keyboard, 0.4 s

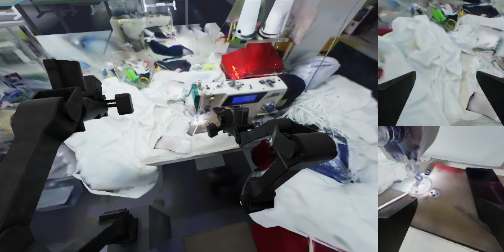R 143 582 458, -41 52 75, 88 1 47, 86. L -276 348 342, -13 66 74, 99 0 17, 86. Camera 624, 0 81 59, 100 0 0

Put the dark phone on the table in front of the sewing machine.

R> d63 f6 w18 i5 e8 j2 x1
